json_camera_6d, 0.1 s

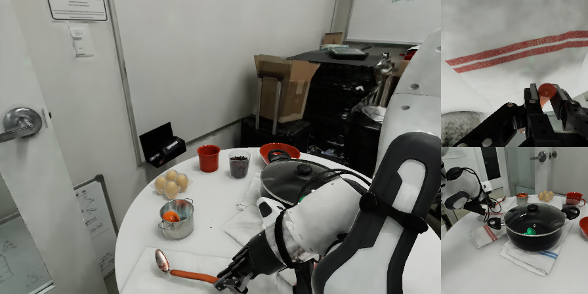R 2 283 536, -65 64 41, -31 27 -91, 16. Camera 542, 0 -89 -46
{"arm": {"position": [0.002, 0.283, 0.536], "rotation": [0.695, 0.719, -0.019, -0.308, 0.274, -0.911], "gripper": 0.016}}

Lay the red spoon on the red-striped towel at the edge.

{"arm": {"position": [0.000, 0.291, 0.554], "rotation": [0.695, 0.719, 0.011, -0.309, 0.312, -0.899], "gripper": 0.000}}
